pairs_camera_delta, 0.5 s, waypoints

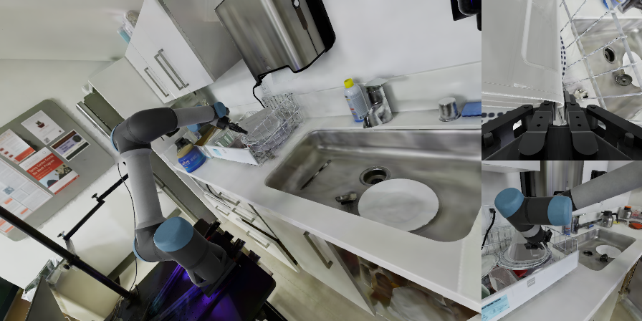R 21 -158 1289, 90 42 -6, -6 -2 -100, 9. Camera 751, -54 -73 -43

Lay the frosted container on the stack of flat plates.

position x=+0 y=+0 z=+0 rotation rx=-0.2 ry=-0.2 rz=-0.1 grip=+21
